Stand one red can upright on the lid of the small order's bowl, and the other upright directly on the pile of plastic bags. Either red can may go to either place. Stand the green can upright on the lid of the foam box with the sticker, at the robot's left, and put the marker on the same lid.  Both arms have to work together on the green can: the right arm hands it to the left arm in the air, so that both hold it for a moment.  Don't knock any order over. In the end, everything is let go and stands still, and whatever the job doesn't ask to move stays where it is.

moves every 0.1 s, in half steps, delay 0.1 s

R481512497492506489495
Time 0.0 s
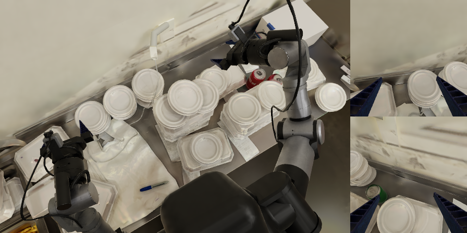C571 R544702386436559550562500579104e603687298 L404702308464528589593501537103e451724203

R461526493483512480495
R444528491479512475492
R446530492477514475495
R446530492477514475492
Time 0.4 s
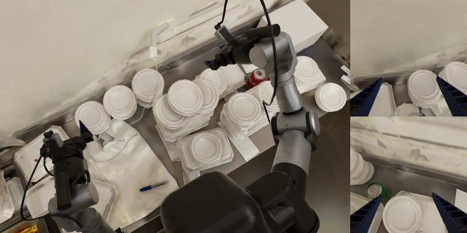C571 R537708385450573547569501572096e596683303 L404702308464528589593501537103e451724203

R445532489477512475495
R444532486476512476492
R446534483475514478495
R452540479476514481493
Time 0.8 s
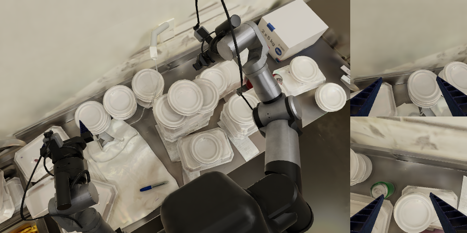C571 R527715383469588537576500565088e580676310 L404702308464528589593501537103e451724203

R458546476477512483495
R461546471479512484500e432472505
R461544466481510485500e432470500
R478524482489504490500
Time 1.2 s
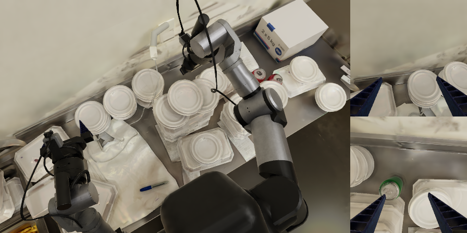C571 R518724377482595524582500558082e564671312 L404702308464528589593501537103e451724203

R479514480490504493500
R477512475489504492500
R471512469488502493500
R486506484493502496500
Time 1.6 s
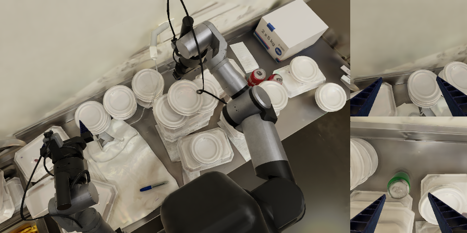C571 R513727372489598517583500555082e555668312 L404702308464528589593501537103e451724203

R492510489496502495500
R494516490
R491518491
R494516495498500499500
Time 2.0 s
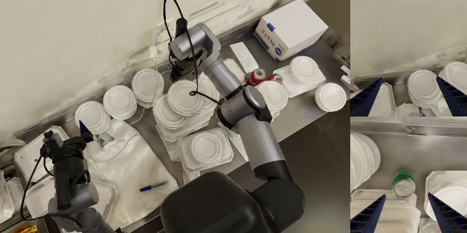C571 R511730370491599514584500555082e550666311 L404702308464528589593501537103e451724203

R494514495e488490498
R494512495496500498500
R499512497e486492497
R496508495
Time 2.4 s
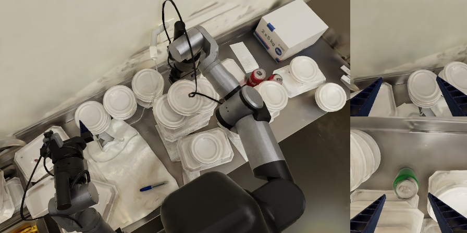C571 R510733369492599512584500555082e549666310 L404702308464528589593501537103e451724203

R498504499
hold
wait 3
R497520501500498500500
R496540503500496500500
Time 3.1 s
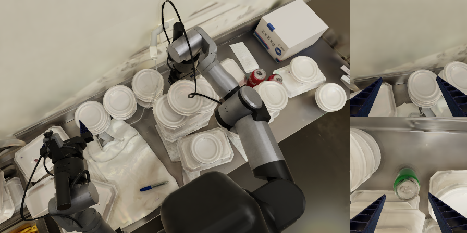C571 R510734369492599512584500555082e548667310 L404702308464528589593501537103e451724203

R500548500
R503542499
R503534499
R503528499
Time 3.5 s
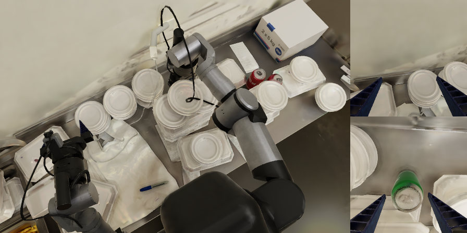C571 R509742369492599512583500556082e546669309 L404702308464528589593501537103e451724203

R503526499
R501524498
R501516498
R500506500
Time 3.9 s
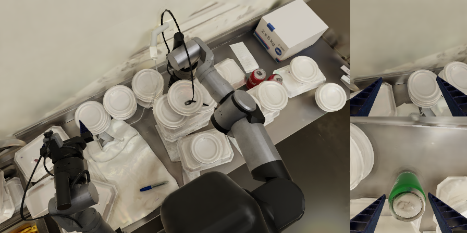C571 R509747369492599512583500556082e546671309 L404702308464528589593501537103e451724203

R502502501500500500472
R500498500502500501472e508504502
R500498500500500500483
R502500501501498498489e498498499
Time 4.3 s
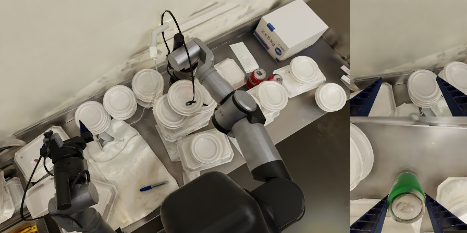C571 R509747369491599512583501556065e546671309 L404702308464528589593501537103e451724203

R500500500501500498489
R500500500500500500489
R500474500
R500448500
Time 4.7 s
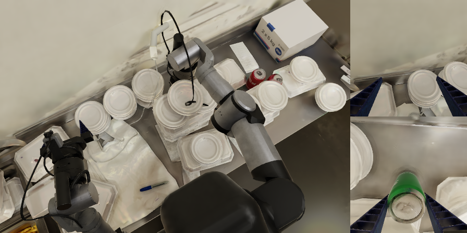C571 R510747368492599511583500556065e546670309 L404702308464528589593501537103e451724203

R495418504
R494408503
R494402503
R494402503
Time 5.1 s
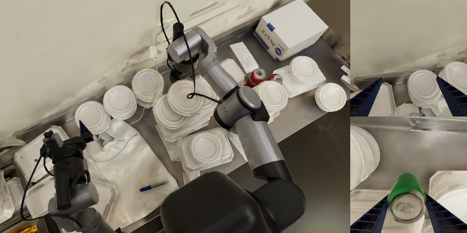C571 R510732368493599511583500556065e547665310 L404702308464528589593501537103e451724203

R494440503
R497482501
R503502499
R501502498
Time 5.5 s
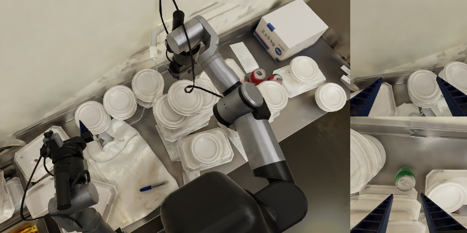C571 R509722369492599512583500556054e546659310 L404702308464528589593501537103e451724203

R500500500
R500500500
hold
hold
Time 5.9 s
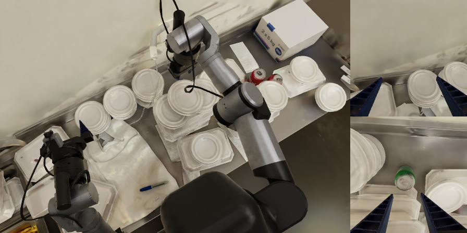C571 R510722369492599512583500556054e546659310 L404702308464528589593501537103e451724203

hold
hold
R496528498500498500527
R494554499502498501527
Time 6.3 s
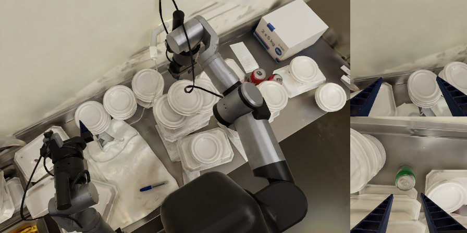C571 R509723369492599512583500556059e546659310 L404702308464528589593501537103e451724203

R495570497500496500516
R494568499
R498566499
R503566499e504532497
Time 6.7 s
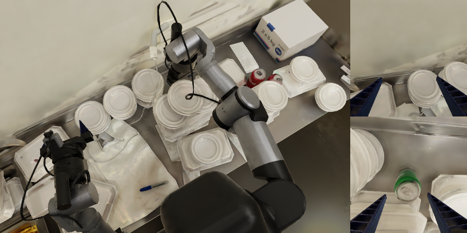C571 R507736369491599512581500558080e546666310 L404702308464528589593501537103e451724203

R504554500
R503542499e502520496
R503532499e501516498
R503530499e501516498
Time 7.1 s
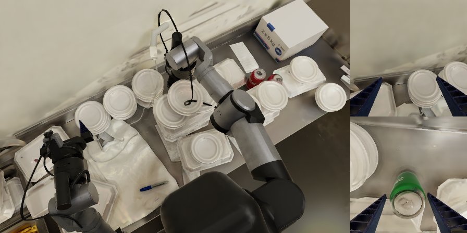C571 R508746369491599512581500558080e544670308 L404702308464528589593501537103e451724203

R502518501
R498504499e508506502
R499496502502500501474e512504504
R501496503502500501474e512506504
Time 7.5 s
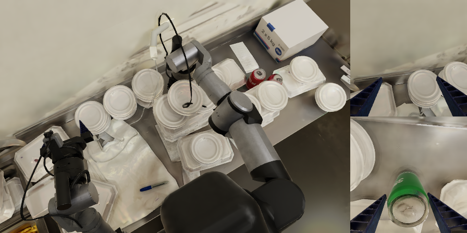C571 R508749368491599512582500558075e543671308 L404702308464528589593501537103e451724203

R504500502500498500484
R502500501500500500489
R502500501500500500489
R500500500500500500489
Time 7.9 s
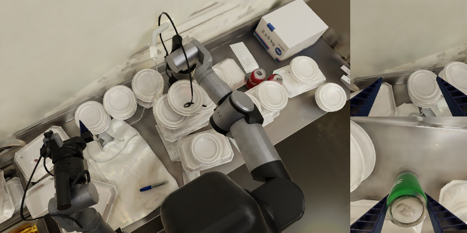C571 R508749369491599512581500558066e545671308 L404702308464528589593501537103e451724203

R502474501
R500448500
R497420505
R491406504
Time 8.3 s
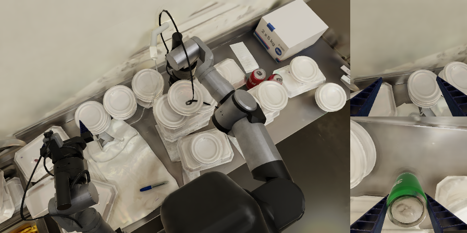C571 R509743368493599511582500558066e546669309 L404702308464528589593501537103e451724203

R493400505
R494400503
R494438503
R494476503
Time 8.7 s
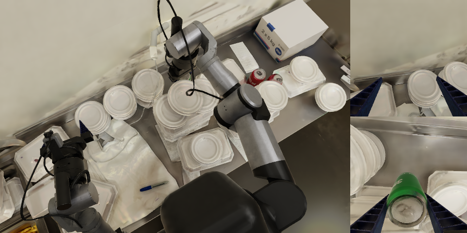C571 R508725368492599512582500558066e547662310 L404702308464528589593501537103e451724203

hold
R497496501
R496496500
R496496500
R497496501
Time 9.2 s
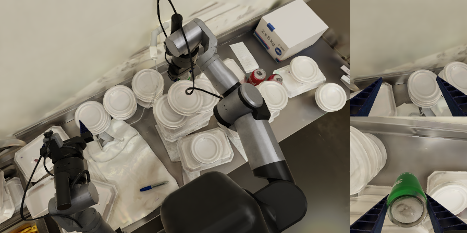C571 R508724368492599512582500558066e547660310 L404702308464528589593501537103e451724203

hold
hold
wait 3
R508472506504498502490 L500500500501500494500
R516444513506496505490 L500500500502500488500
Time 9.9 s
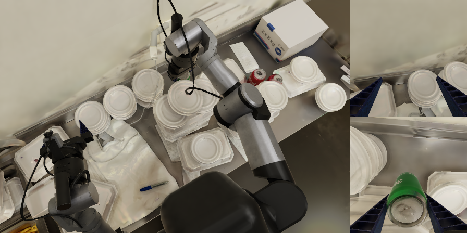C571 R508723369491599512581500558066e547660310 L404702308465528589593501537103e450724203

R518438516508496506490 L500500500501500485500e468490488
R518440516510494507490 L501502498501498480500e462488482
R520438517513492509490 L502504496502498479500
R522434518515492510490 L505504498503500477500
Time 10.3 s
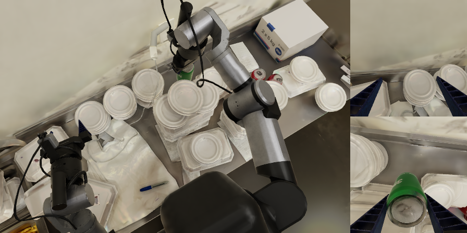C571 R512710372485597518579500562066e555657312 L404702308468531590592488537103e446722202

R517434511514490512490 L503500495501498476500e480492496
R515432506516486513490e568476504 L504500493501498476500e474490493
R515432506516486513490e567472501 L505500494502500479500
R511434497515484510490 L506502492501498476500
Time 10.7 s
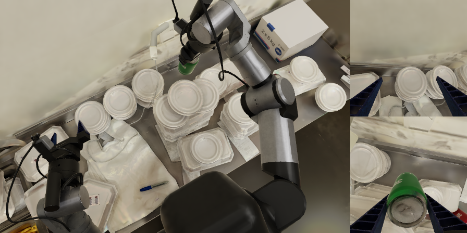C571 R515696374474593526573501568066e568655314 L405702307473534590588472537103e443721202

R495432484512480511490 L506502492501496473500
R493434478512478511490 L508500493501498476500e486494497
R486440470509478509490e535474494 L510500489502498474500e484492492
R477446463507476508490e527470492 L509504487499496472500
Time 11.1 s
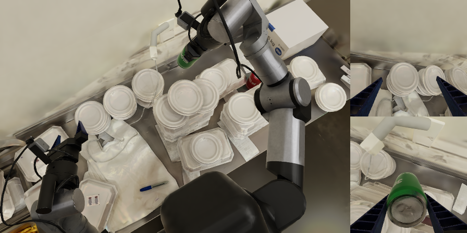C571 R514682370463588529563500578066e576651313 L407702305478538590581455538103e442720202

R479458471506482505490 L508504489499496477500
R474468468504482505490 L513498489501496476500
R465468459502478505490 L520500483501494469500
R453468453502474505490 L521500482499494463500e489496494
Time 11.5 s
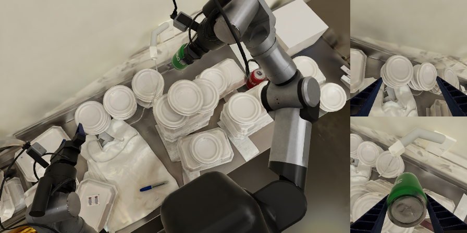C571 R509674363455586526550500586066e578647312 L410704302483542589569441541103e441720202

R451474452503474504490e490476497 L522500480499494463500e483494489
R446482452502474501490e486474497 L519504476497494467500
R450488458503476499490 L524504476495494466500
R445496455499474497490 L524502476496492464500
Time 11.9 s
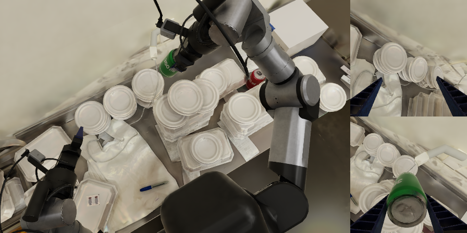C571 R499669353450584518533500594066e575643312 L415704298492547588549425545103e440719201

R443500454499474497490 L525500477496492464500e483494480
R443504454499476497490 L525502477495492466500e476492469
R445508455499476497490e466484496 L525506475492492469500
R445510453497476496490e465480493 L527506474493492467500
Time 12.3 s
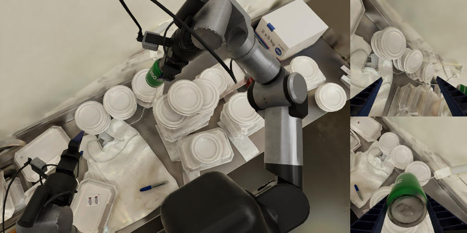C571 R487670343449585508515500599066e567642312 L421705293499552586525417550103e438718199

R448512457500478496490 L525502475494490468500e487494477
R448516452501478494490 L526502475493490467500e479492466
R449518451499476493490 L525506475490490468500
R454522449499476493490 L526506475490490468500
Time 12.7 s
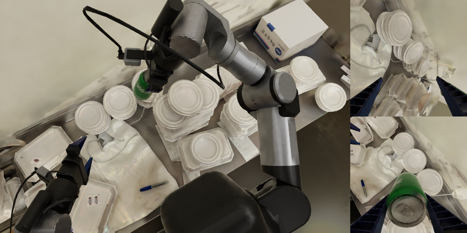C571 R477672333451587499497500600066e558640310 L426706288507555583500417556103e436717195

R456524450500478491490 L526504475490490468500e486492475
R462528448501478489490e462488487 L525502477490490468500e477488466
R463528446502478492490e464488486 L522506475487490468500
R468532449503480490490 L525506477487488468500
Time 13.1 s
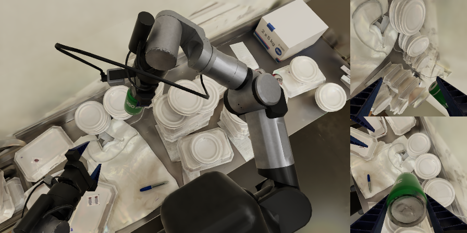C571 R468677322458590491480500598066e549639308 L432707283515559579476425561103e433716191

R469534443503478490490 L523504478487488468500e485490472
R472534442504478488490 L525502479487488468500e478482464
R475536444504480488490 L518506478484488471500
R475538444504480488490 L521504482485488472500
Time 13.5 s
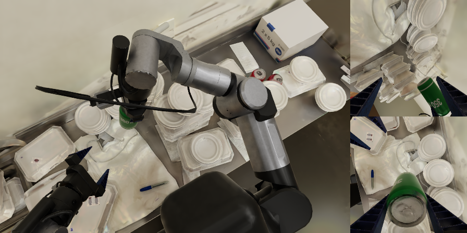C571 R462684311466593487465500594066e541639305 L437707279523562575453439564103e431714187

R479540446506480489490e466494480 L518502482486488470500e483484473
R477540445506478489490e465492477 L518502482484488469500e476476465
R480540449507478488490 L514508482481486472500
R479542446506480489490 L514506487481486472500
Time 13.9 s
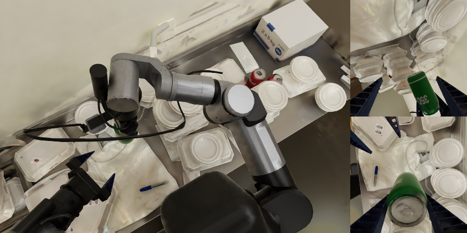C571 R457692299475596486451500587066e533639301 L441708275530565570436459565103e428711183

R480542449507480490490 L513504489481488472500e477476479
R486526470505488494490 L505502494490494484500e474470468
R489524474503490495490 L501504494490494488500
R489526474505490496490 L505504496487492482500
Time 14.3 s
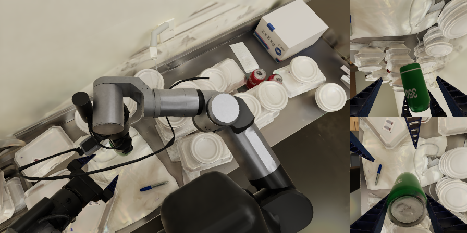C571 R454698290482598487441500581066e526641296 L443708273535566566426477563103e424707180

R488530467504488493490 L504502497489492483500
R492516485502494496490 L502502496493494492500e484478483
R496516491501496498490 L501500498492496494500e480472478
R496520491503496499490e495496493 L502504496491496491500
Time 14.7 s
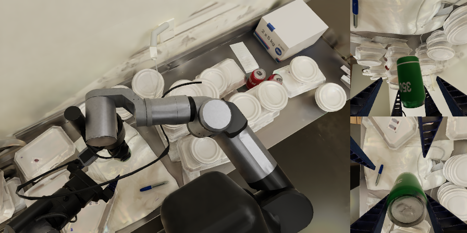C571 R452702285486598488436500576066e522642293 L444708273539567563421488560103e422705179

R495522488504496497490e493496492 L500502500493496492500
R497516494504496497490 L500500500495496493500
R497514494 L500500500497496494500
R498514495501498498490 L501500498497496494500e491486491
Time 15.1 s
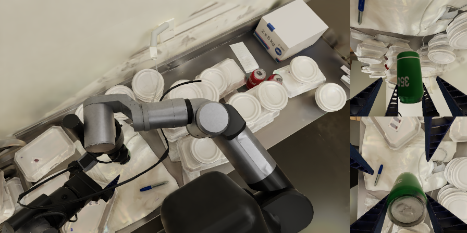C571 R451705283487599489433500574066e521642291 L444708272540568561419495559103e420703178

R499516493502496496490 L501500498496498495500e489484490
R497516494 L499504497494498495500
R498510499
R499504502
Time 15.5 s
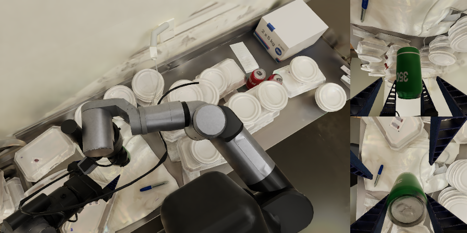C571 R450708282489599490432500573066e519643290 L444708272542568560418500557103e419701177

R501504503
R501504503
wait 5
L510514515
L519528528
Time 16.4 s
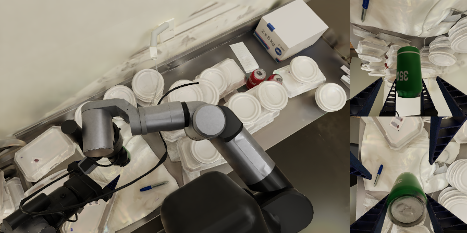C571 R450708282489599490432500573066e519643290 L444709273542568560418500557103e420701177

L527536535
L526538536
L524536531
L522530527
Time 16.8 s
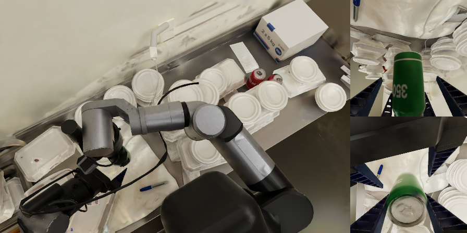C571 R450708282489599490432500573066e519643290 L449716279542568560418500557103e421705181

L517522523
L515518519
L508510511502500501460
L503502504502500501460
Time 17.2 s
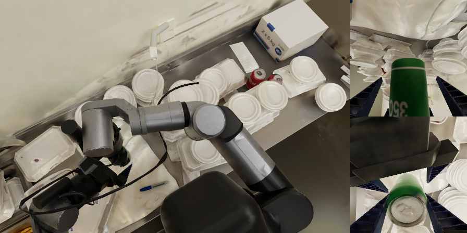C571 R450708282489599490432500573066e519643290 L452721283542568560418501557097e423707183

L502498501502500501464
L502498501500500500484
L500498500500500500489
L500498500500500500489
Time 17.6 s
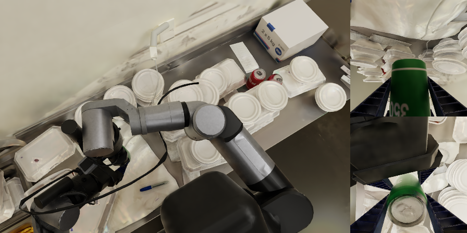C571 R450708282489599490432500573066e519643290 L452721283542568560418500557066e423707183

L500498500500500500489
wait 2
R501500498500500500529
R501500498500500500529
R500500500500498500521
hold
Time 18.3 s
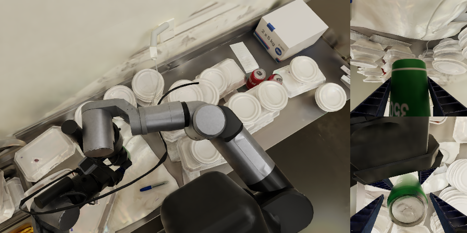C571 R450708282489599490432500573091e519643290 L452721283542569560418501557066e423707183

hold
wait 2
R502470501
R504446502
R498446504
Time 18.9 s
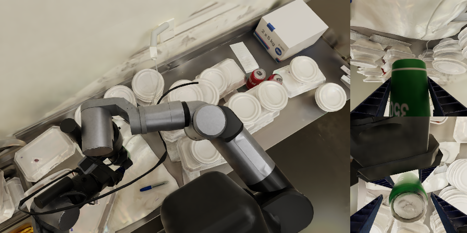C571 R451705282490599490431500573093e519642290 L452721283542568560418500557066e423707184

R500458504
R501464503
R499466502
R499474502
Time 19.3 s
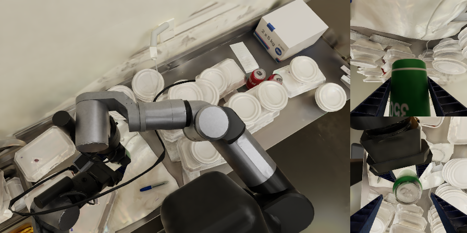C571 R451696283489599490431500573093e519638288 L452721283542568560418500557066e423707184

R500480500
R500484500
R500484500
R500484500
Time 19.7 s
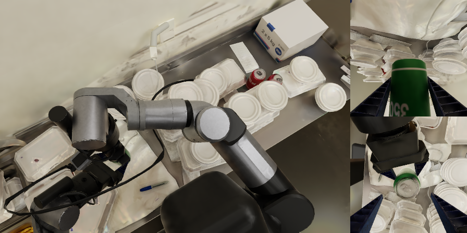C571 R451692283489599490432500573093e519636287 L452721283542568560418500557066e423707184

R500484500
R498488499
R499494497
hold
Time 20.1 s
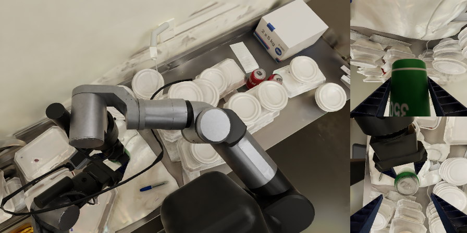C571 R451690283489599490432500573093e519634286 L452721283542568560418500557066e423707183

hold
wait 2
R522484514500508500500 L487504491
R544472528500514500500 L474506480500498500490
R548472534499514502500 L469510477
